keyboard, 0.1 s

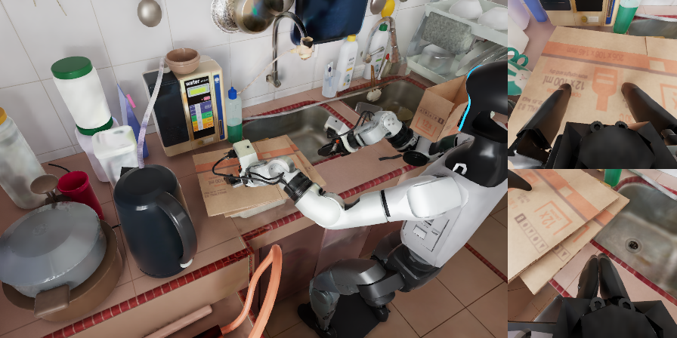R 208 641 745, -66 68 33, 44 -1 90, 0. L -35 640 646, -34 68 65, 89 0 46, 76. Camera 747, 0 69 72, 100 0 0

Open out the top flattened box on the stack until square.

L> f1
